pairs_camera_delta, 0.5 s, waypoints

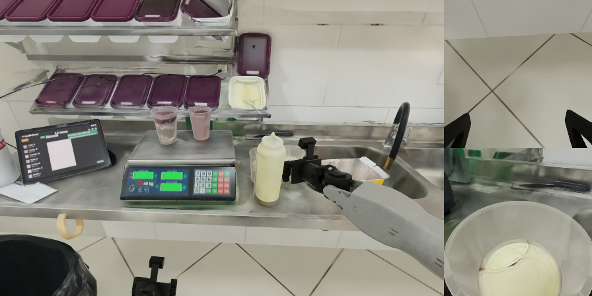R 233 52 750, -29 -22 93, 96 -14 26, 78. L -217 461 754, -4 19 98, 99 10 2, 89. Base. Camera 466, 0 -88 -48

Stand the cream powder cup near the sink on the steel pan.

R: position x=+0 y=-2 z=+0 rotation rx=+0.0 ry=-0.1 rz=-0.1 grip=-15 | L: position x=+0 y=+0 z=+0 rotation rx=+0.0 ry=+0.1 rz=+0.0 | base forward=+0 left=+0 turn_left=+0.0
